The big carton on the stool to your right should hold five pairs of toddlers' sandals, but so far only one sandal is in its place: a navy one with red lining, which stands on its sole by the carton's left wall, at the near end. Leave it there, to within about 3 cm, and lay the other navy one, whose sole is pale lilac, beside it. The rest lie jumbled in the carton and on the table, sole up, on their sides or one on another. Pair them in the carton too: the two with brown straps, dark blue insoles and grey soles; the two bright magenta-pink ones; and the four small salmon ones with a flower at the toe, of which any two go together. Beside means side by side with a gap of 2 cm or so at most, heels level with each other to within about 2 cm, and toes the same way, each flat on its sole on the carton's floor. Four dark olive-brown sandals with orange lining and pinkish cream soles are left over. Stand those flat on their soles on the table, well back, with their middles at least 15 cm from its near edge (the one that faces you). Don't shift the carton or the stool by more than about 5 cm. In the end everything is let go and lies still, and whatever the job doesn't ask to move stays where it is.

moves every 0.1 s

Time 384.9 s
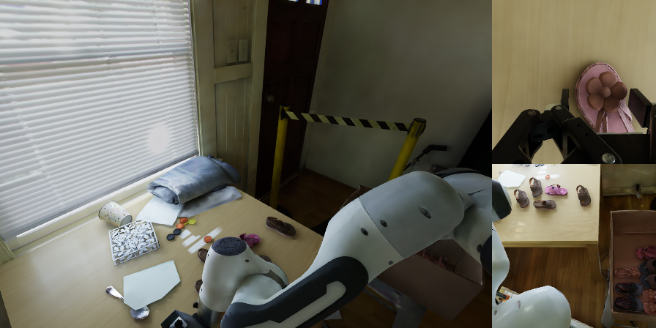C531 R480686312483595476422502562063e594565317

R489514499
R490512500
R490510500
R491509500
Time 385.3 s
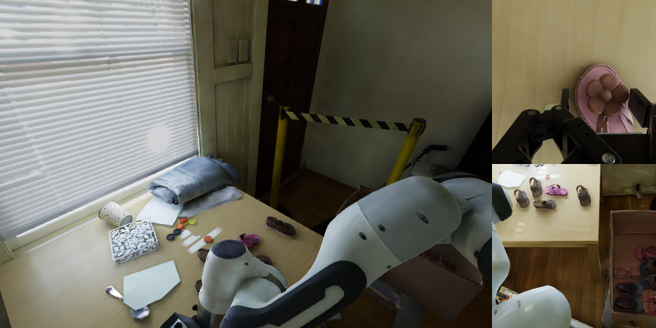C531 R480688311483595475422502562063e594567316

R491507500
R491503502
R491498503501500502460
R493495504500500502460
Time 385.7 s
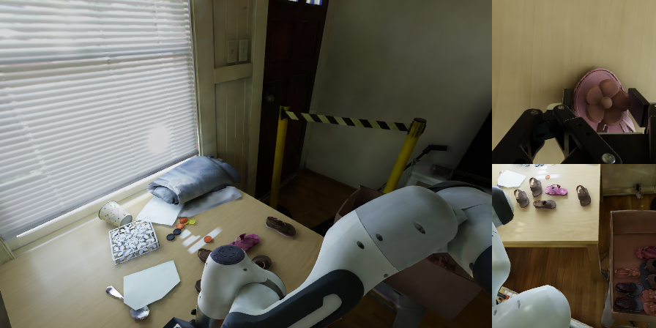C531 R478690311482595476421500562055e594571315

R496495503500500501460
R499496501500500500460
R502499500499500500460
R503500499499500499461
